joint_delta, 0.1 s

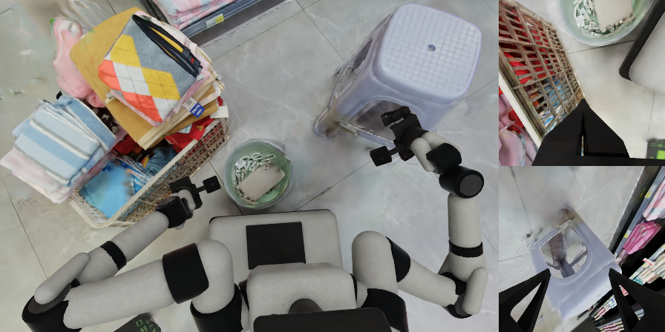R joints 35 63 69 -141 -8 -21 -80, 387 -336 472, 56 5 -82, 70 51 51, 89. L joints -28 99 -63 -147 13 43 -15, 279 265 300, 26 -4 -96, -92 -31 -23, 0. Camera 137 86 1249, 22 -2 -98, -8 -100 0

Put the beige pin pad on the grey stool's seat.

R475492380503425550516500 L500500500500500500500501
